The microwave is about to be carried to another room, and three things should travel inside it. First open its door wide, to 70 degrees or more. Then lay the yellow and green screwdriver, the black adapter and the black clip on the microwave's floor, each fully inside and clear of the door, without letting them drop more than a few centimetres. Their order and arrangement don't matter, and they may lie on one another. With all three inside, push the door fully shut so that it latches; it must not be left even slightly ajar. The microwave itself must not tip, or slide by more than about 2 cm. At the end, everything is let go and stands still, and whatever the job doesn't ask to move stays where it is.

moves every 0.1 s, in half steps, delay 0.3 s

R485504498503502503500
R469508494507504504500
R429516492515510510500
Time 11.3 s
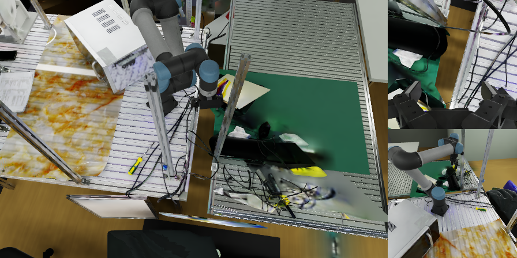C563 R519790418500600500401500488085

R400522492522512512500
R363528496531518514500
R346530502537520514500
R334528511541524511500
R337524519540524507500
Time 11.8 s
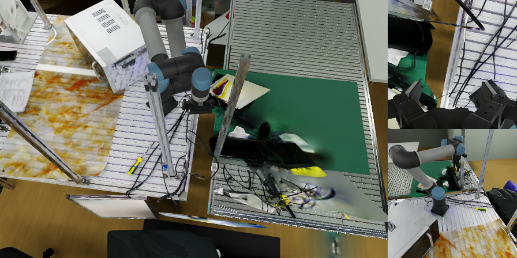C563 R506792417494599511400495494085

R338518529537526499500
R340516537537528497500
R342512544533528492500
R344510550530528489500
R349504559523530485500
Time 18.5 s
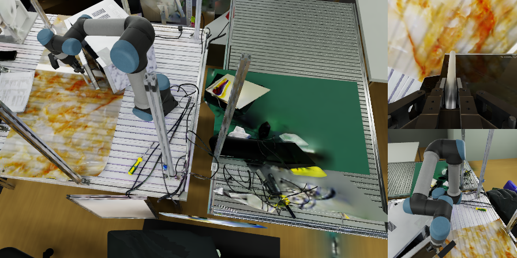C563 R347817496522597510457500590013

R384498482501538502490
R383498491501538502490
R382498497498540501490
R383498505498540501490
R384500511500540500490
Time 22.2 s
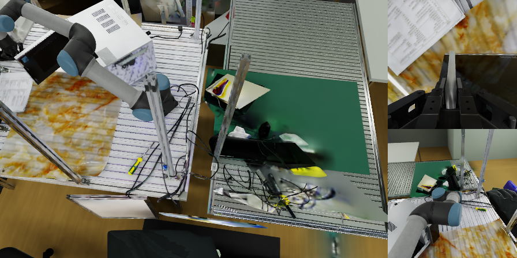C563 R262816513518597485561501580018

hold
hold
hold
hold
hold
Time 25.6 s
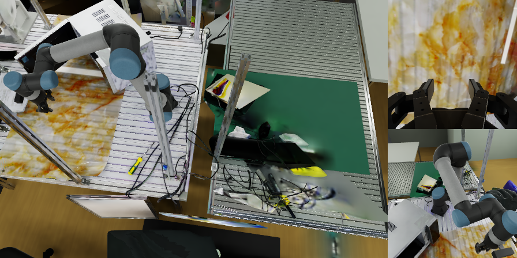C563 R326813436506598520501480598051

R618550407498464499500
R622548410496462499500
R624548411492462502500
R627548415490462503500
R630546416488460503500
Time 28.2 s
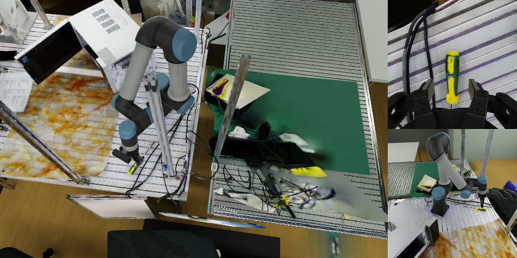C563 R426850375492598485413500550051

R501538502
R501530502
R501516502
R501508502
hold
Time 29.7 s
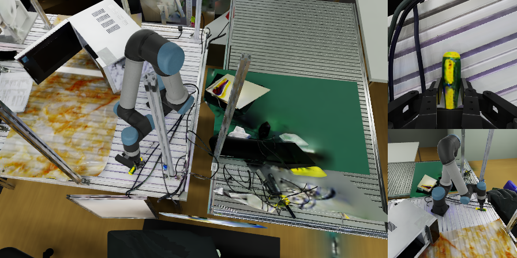C563 R426863374492599485412500548026

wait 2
R499482498
R499466498
R499432498
R499412498
R499416498
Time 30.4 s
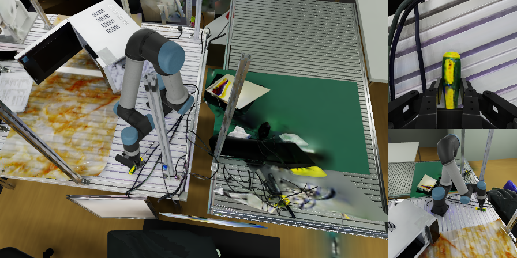C563 R426862374492599485412500548026

R499438498
R499470498
R499486498
hold
hold
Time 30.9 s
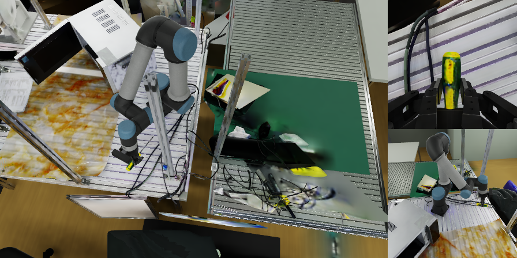C563 R426846374492599485412500548026

R488502508504496501490
R475504516510494499490
R445508541522486496490
R425510557529482493490
R400510586538474487490
R390508601542470479490
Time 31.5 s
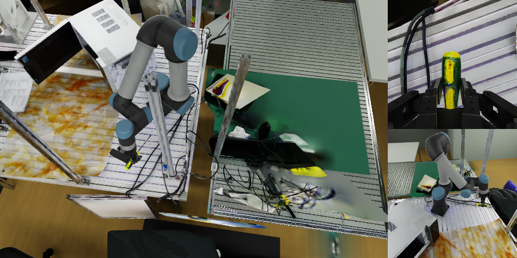C563 R423846376493599488411499545026

R386502617540468472490
R391498620534468467490
R399492626529468462490
R402490627523468458490
R409486631516468454490
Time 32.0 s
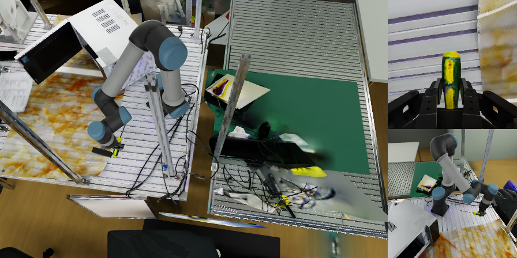C563 R401847397507598517403502525026

R412486632511470451490
R419482636502472451490
R422482638499474452490
R427480640490476453490
R427480640488476453490
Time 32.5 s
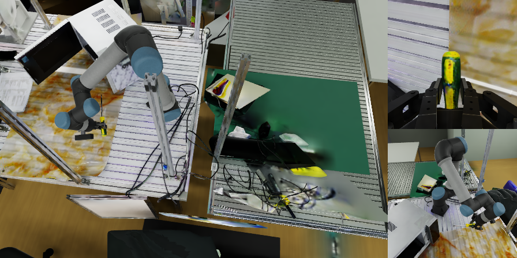C563 R379844426533588535406534502026

R432480643481478458490
R434480645480480460490
R441482647475482466490
R443482646474484468490
R450482648472484475490
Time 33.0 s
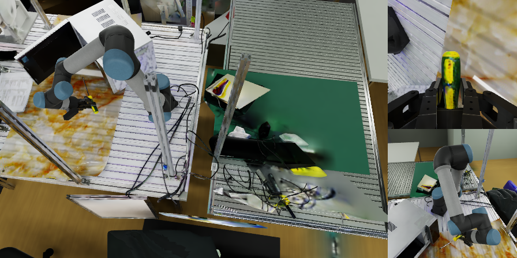C563 R363838458555575536425564481026

R453482651473486479490
R462484655477486486490
R469486655480488489490
R491490655486490496490
R510496655492492500490
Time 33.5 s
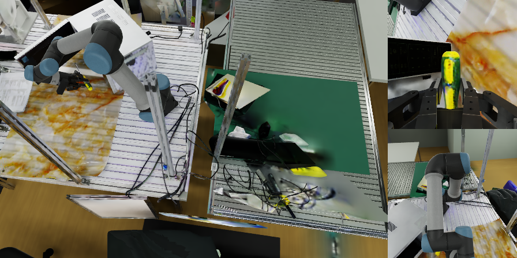C563 R350834492566570529443571458026

R550514627496494501490
R575526599
R582530567
R569524557
R552524543
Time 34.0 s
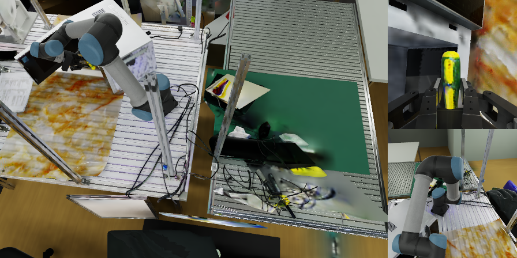C563 R352833524565571527448568449026

R544524535
R533524526
R527522521
R521518515
R519516513
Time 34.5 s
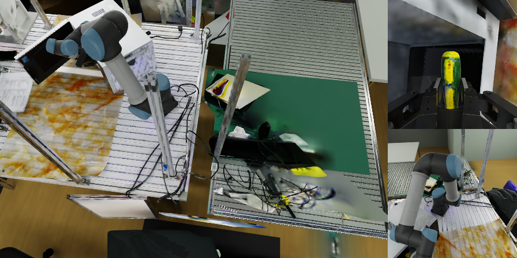C563 R366840535565571527448568448026

R512510507502500499514
R506504505502500499513
R502502501500500500513
R502502501499500498507
hold
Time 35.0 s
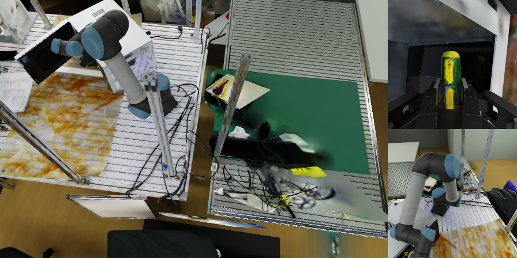C563 R369843538565571528448568449029

hold
hold
hold
hold
hold
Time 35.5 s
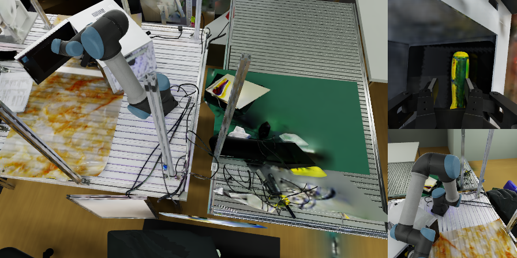C563 R369843538565570528448569449039

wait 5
R491490492
R483480484
R464468469
R451462460
R430460446
R419462438
R407454417499500502500
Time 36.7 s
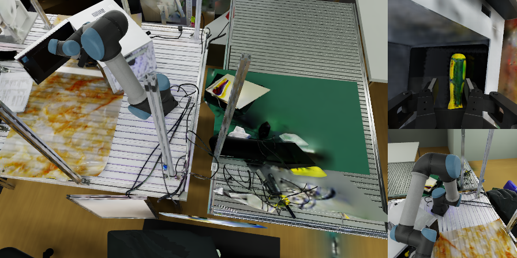C563 R366840535566570528449569449039

R403442404
R428418390495504504500
R455402388493506504500
R483386386492510507500
R488380389494510508500
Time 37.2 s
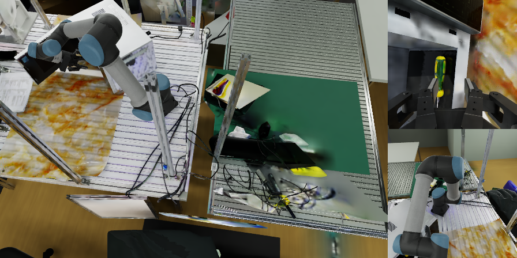C563 R348828518566570527448568448039

R499376390493512511505
R503376391493514511505
R511376390491514513506
R516374391491514513500
R520374392492514515500
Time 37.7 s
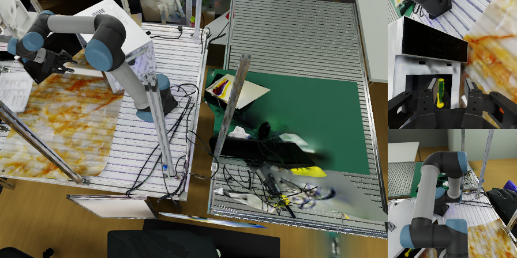C563 R344804492565574517442563449041

R523374393492516515500
R529374393491516517500
R532374395489516518500
R535374394487516520500
R538376395487518520500
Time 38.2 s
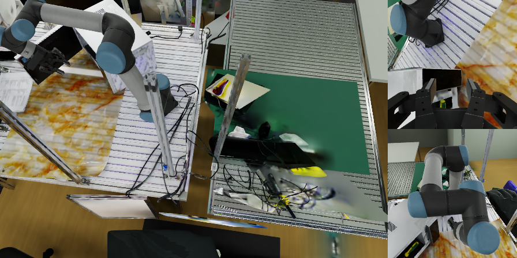C563 R348776468559581505430553452045

R542376396485518521505
R545376397485516521505
R549376396483516522505
R551378397482516522500
R555378398478516523500
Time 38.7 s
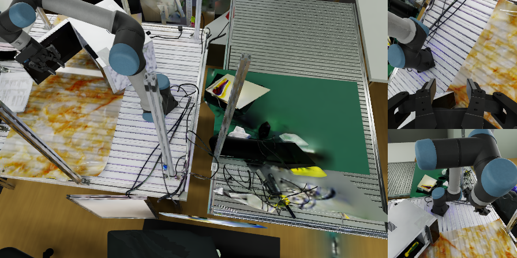C563 R356749445546588489418538458047

R559378401478514523500
R561376403475514522500
R563376404475514522500
R566376405471512521500
R568378407471510521500
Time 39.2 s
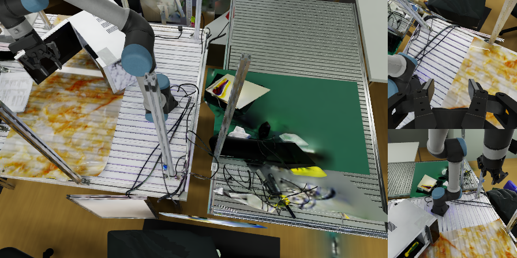C563 R368722422529591470408517464050

R572376410468508518500
R576376411466508518500
R579374414463506517500
R580374418463504515500
R584374423462502513500
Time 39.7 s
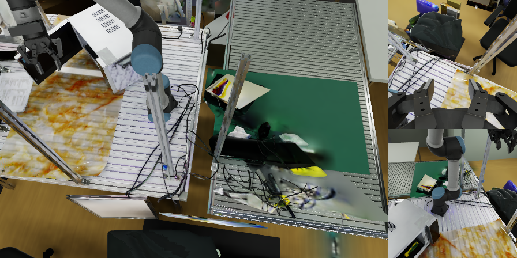C563 R382695401512584448404496471050

R587374426462500511500
R590372430459496510500
R591370434459494508500
R593372441457492504500
R596372445457490502500
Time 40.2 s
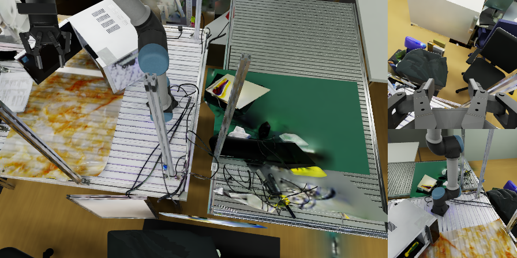C563 R399667383503566425405479478050

R589384457461488501500
R582396466465488502500
R559428481475492501500
R544450487484494501500
R524476495492496500500
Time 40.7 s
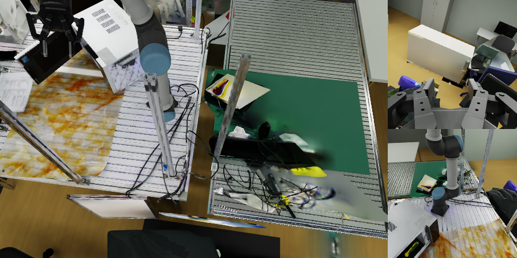C563 R419640371507539408407470480050

R516486499
R506496500
R506496500
R504496501
R507496502
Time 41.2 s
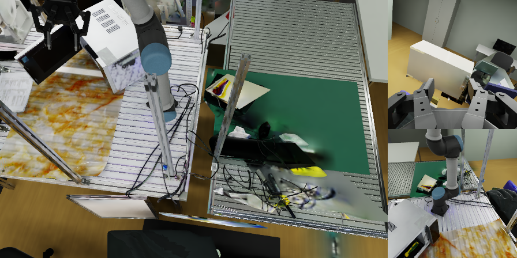C563 R425632368511529405408468479050

R504498501
hold
R524482503495500506500
R591440513487496520500
R694388530473492543500
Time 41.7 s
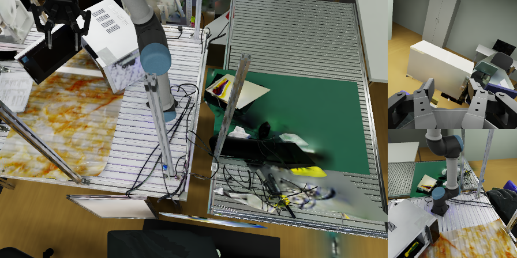C563 R426631369511529405408467479050

R808356553460486564500
R731402542470488546500
R799420560468482555500
R897450587463474573500
R852462578469478563500
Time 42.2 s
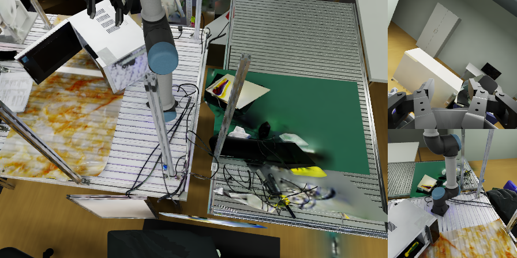C563 R462612375510515402422440483050

R877524591472472567500
R721528556484482538500
R875592598477470569500
R713568558489482541500
R839650596484472565500
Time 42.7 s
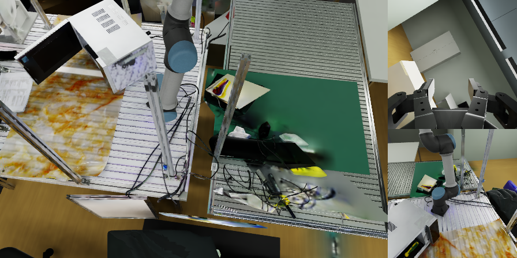C563 R536605391524500403460409490050

R681592555492484536500
R782680586488476560500
R752708584493476561500
R713684573494480550500
R638646551498486536500
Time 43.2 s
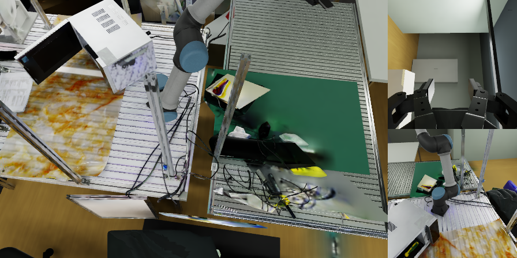C563 R598629408541503409502400498050

R585600533499492523500
R569582528500492521500
R517522509
R503504503
hold
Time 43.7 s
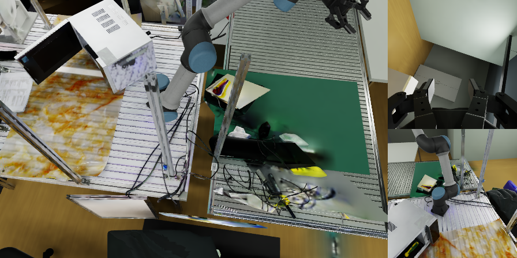C563 R636664421549515414534406503050

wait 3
R504512493501502502500
R506526484502502506500
R510560464505502515500
R513586446507502523500
R508618429510504528500
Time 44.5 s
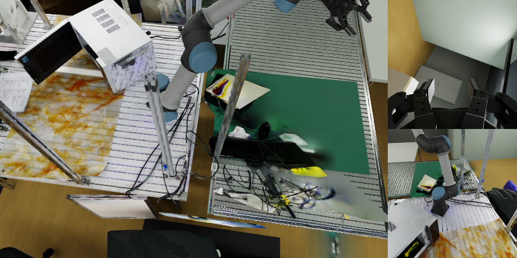C563 R638667421549516415536407503050

R502632422513506530500
R491644421517508528500
R485644421519510528500
R476646426520512525500
R470646427520512525500
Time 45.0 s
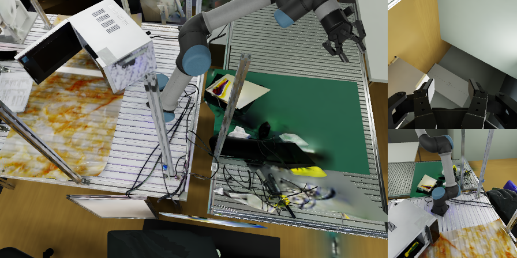C563 R640691408543532415554416496050

R462646434521514523500
R456646436523514522500
R449644440523518520500
R447644441523518520500
R442644446523520520500
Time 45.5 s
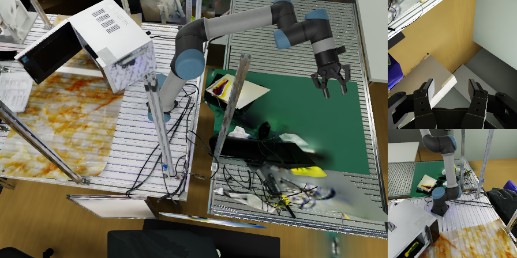C563 R635725393526552419569431478050

R439648447525520520500
R433648451524524518500
R432650453522524517500
R429648456522526517500
R425650459522526517500
